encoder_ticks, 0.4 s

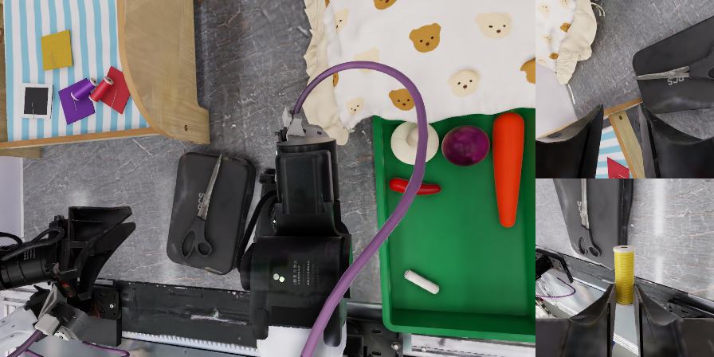R joints 2 79 70 -67 -29 15, 237 -204 186, 18 49 -85, -9 -85 -51, 18. L joints -46 73 66 -34 26 75, 227 8 246, 15 -80 -58, -67 35 -65, 35. Camera 301 -349 675, -1 29 -96, 1 -96 -29
2074,2952,2844,1287,1721,2213,18,1522,2879,2794,1666,2341,2903,35

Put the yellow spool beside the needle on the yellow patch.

2166,3049,2933,1271,1542,2068,3,1521,2887,2815,1659,2371,2920,36
